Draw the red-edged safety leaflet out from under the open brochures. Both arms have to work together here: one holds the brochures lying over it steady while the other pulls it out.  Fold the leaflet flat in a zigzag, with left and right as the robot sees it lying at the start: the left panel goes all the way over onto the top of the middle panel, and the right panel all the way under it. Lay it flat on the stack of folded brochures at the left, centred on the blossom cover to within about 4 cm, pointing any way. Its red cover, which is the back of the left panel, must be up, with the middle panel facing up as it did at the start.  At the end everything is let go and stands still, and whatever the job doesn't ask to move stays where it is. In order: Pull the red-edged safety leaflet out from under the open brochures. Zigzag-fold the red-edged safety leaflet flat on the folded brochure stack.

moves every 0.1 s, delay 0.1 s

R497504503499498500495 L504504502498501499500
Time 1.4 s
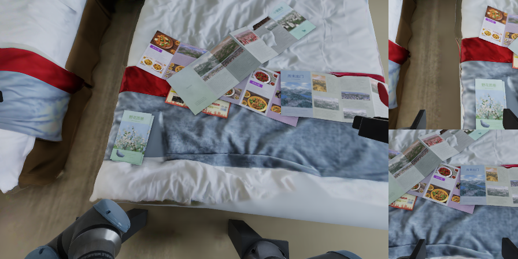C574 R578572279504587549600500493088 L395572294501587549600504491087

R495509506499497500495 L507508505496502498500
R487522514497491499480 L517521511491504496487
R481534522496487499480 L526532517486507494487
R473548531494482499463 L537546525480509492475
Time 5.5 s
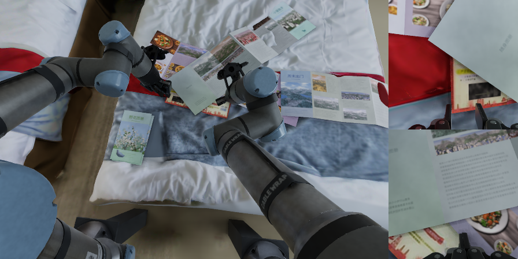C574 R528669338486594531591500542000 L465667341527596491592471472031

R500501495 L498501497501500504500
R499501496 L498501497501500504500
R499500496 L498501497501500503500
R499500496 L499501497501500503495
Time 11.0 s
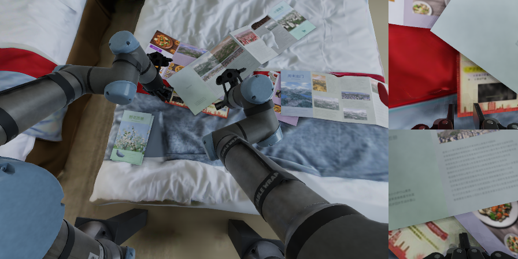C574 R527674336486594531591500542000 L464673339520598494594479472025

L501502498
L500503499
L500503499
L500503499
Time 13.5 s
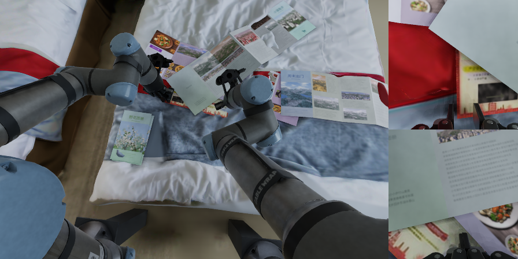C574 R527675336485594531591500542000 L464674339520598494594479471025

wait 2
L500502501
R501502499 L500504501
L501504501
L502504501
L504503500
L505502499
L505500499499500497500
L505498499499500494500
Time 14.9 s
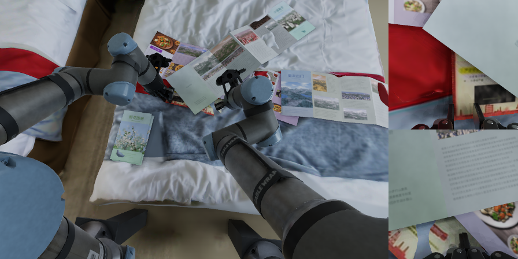C574 R527675336485594531591500542000 L466674339527596492592471472025

L502493499493500476500
L502494500492500474500
L501495500492500473500
L501496501492500472500
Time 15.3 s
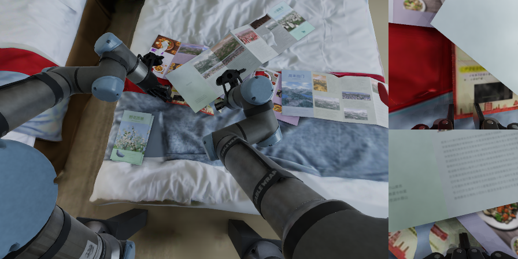C574 R527675336485594531591500542000 L467672338545588486584453474025

L501497501492500472500
L501497501492500472500
L501498501492499473500
L501498500492499474500
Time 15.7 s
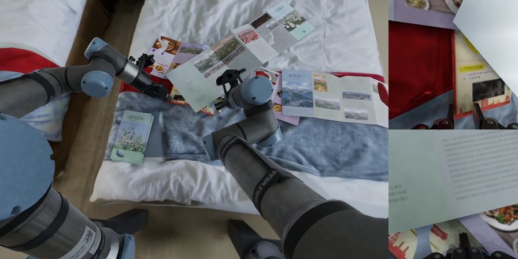C574 R527675336485594531591500542000 L468671338564574480571433478025

L502498500493499477500
L502498500494499479500
L503498500495500483500
L503498500496500487500
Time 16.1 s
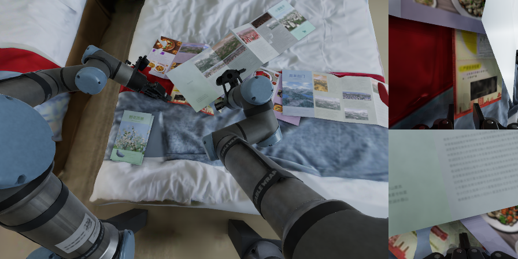C574 R527675336485594531591500542000 L468670338577559476556419483025

L503500500498500492490
L502502500499500496490
R502497500 L500504501500500499481
R504493501 L499505501500500501481
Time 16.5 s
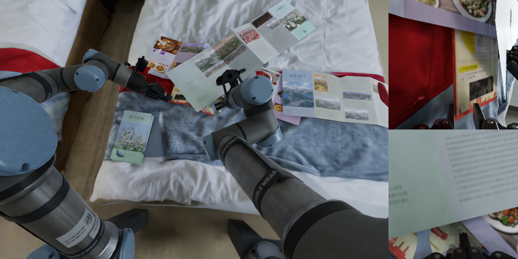C574 R527675336485594531591500542000 L469669338582552475550415485021

R511488505 L498505501500500502484
R519484510 L497506501501500503485
R537485521 L497505500501500503491
R554488531 L498504500500500502492
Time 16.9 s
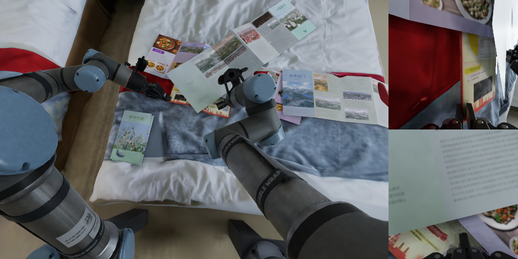C574 R530674336486594531591500542000 L469670338581553476551415484008

R573492540 L499503500500500502494
R587496547
R581498543
R571499537
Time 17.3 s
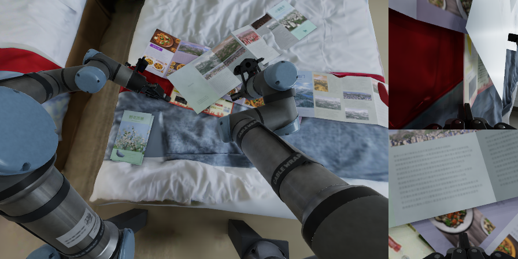C574 R545672345486594531591500542000 L469671338580554476552416484004

R549501525
R530503516
R516505509
R508507505
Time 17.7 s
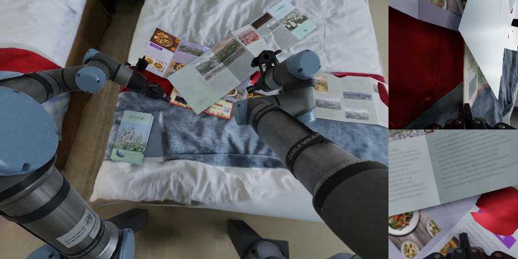C574 R559672352486594531591500542000 L468671338580555476552416484004

R503507503
R501506502
R501504502
R500502501
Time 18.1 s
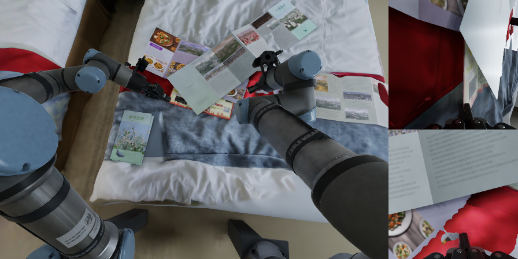C574 R560674353485594531591500542000 L468671338580555476552416484004

hold
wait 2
L497500498
R500500500 L495500497
L487500492
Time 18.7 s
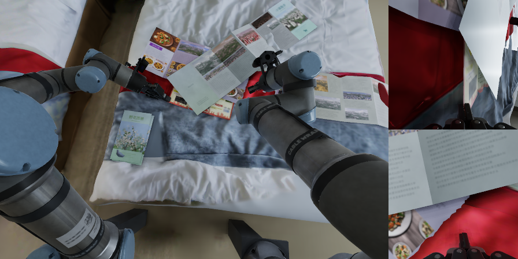C574 R560674353485594531591500542000 L468671338580555476552416484004

L481500487
L471500478498500500497
L464500471
L461500465497500500497
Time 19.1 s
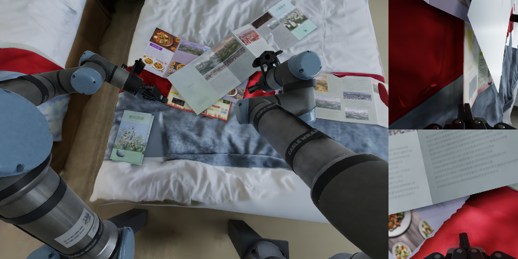C574 R560674353485594531591500542000 L464671335580554475552416484004

L459499460497500500497
L460499456497500500497
L461499453497500500497
L464499450497500500497
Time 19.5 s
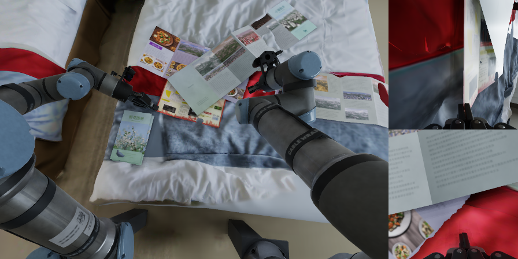C574 R560674353485594531591500542000 L455671326580554474552416486004

L466499448497500500497
L471497446496500499497
L475496445496500498497
L478493443495500497497
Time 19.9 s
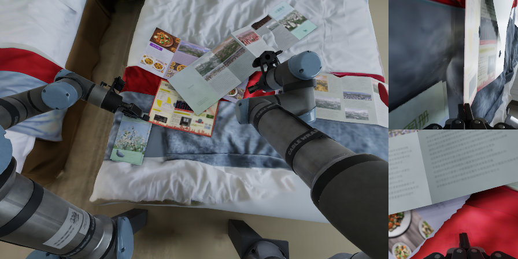C574 R560674353485594531591500542000 L446671314580553473552415489004

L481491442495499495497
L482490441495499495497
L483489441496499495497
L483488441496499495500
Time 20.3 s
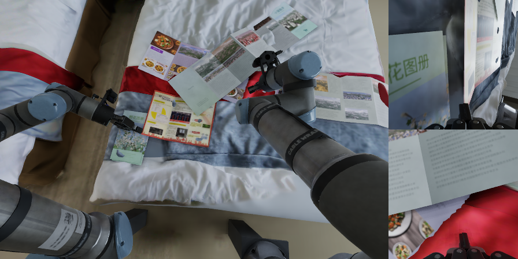C574 R560674353485594531591500542000 L441669300582549471549413493001

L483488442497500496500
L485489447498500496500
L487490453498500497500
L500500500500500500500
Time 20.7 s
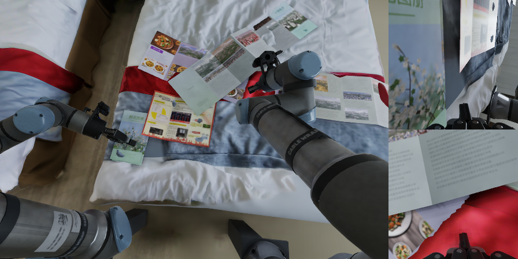C574 R560674353485594531591500542000 L437666287584545470546411495001

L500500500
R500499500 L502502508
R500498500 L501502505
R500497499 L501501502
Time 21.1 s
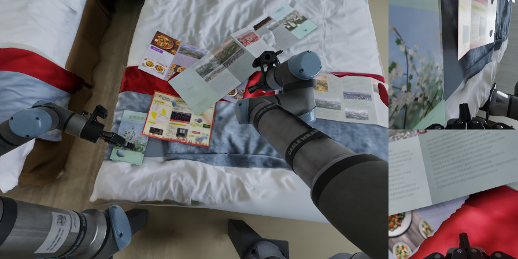C574 R560674353485594531591500542000 L436665285584545470546411495001

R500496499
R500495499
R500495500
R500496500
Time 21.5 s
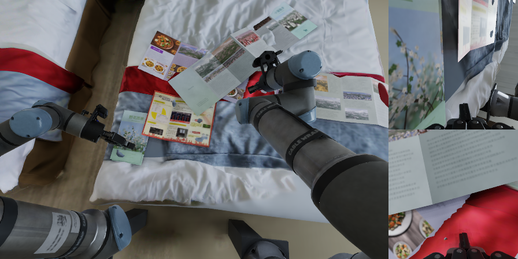C574 R560674352485594531591500542000 L437665285584546470546412495001

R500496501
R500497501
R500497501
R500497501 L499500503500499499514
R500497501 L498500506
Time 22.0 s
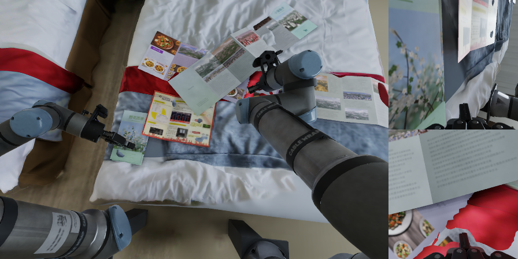C574 R560673352485594531591500542000 L437666285584546470546412495001

R500498501 L497501516502497501513
L496502524503495502512
L497503530504494503500
L499504534505494503500
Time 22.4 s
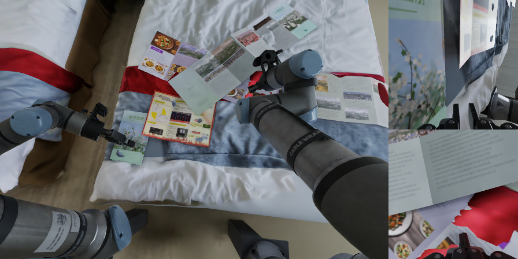C574 R560673353486594531591500542000 L436666288584546472547412495014

L501504535505494503500
L504504536505494503500
L506504533504495502504
L508504530504495502500
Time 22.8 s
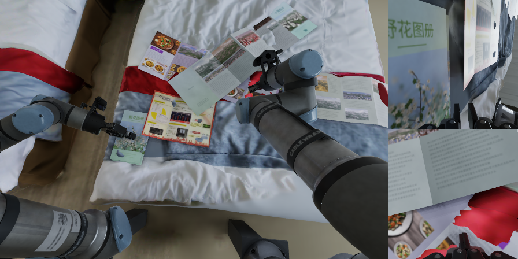C574 R560673353486594531591500542000 L436667297584549478549413494013

L507503524503496502500
L506503518502497501500
L504502512
L502501507
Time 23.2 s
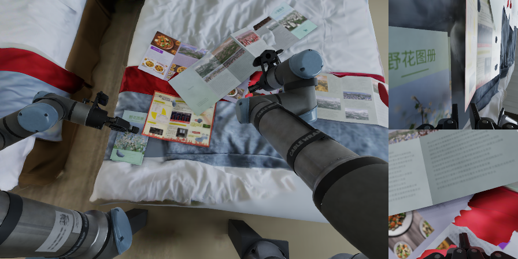C574 R560673353486594531591500542000 L438668303584551483551414494017

L501500504
hold
hold
hold
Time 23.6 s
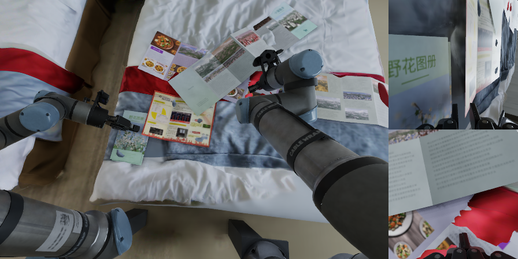C574 R560673353485594531591500542000 L439668304584551484551414494017

hold
R500501499 L503501499
R500502499 L505502498
R499502499 L512503497
R499503499 L518505495
R500503500 L522506494
R500503500 L524506493
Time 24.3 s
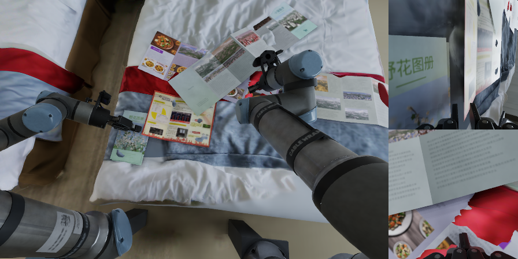C574 R560673352486594531591500542000 L441669304584551484551414494017

R500503500 L520506494
R500502500 L516504495
R500502500 L511503496500500500491
R500502500 L507501498500500500491
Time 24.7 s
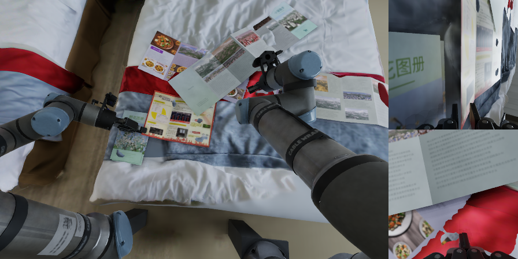C574 R560674353485594531591500542000 L446670302584551484551414494017

L504500498500500500483
L502499499500500500483
L501498499500500500492
L500497499500500500492
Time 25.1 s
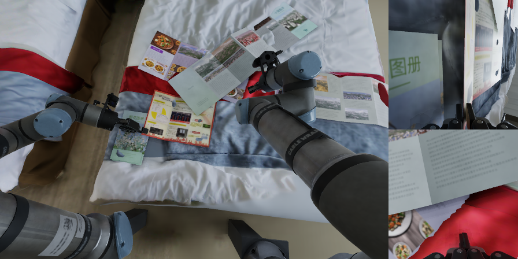C574 R560674353485594531591500542000 L447670302584551484551414494006

L500497499
L500497499
L500498499
hold
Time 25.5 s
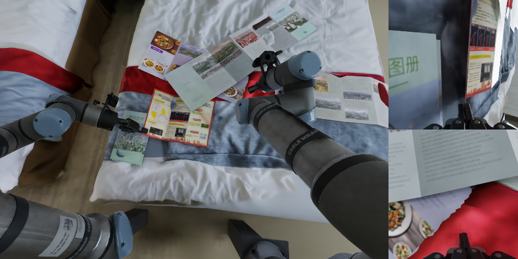C574 R560674353485594531591500542000 L447670302584551484551414494003

hold
hold
hold
hold
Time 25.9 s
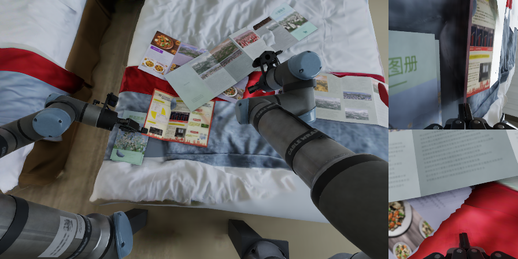C574 R560674353485594531591500542000 L447669302584551484551414494003

hold
L500499499
L499498499
L499495495
L498491491499500501498
L497488481498500501498
L497485472497500501498
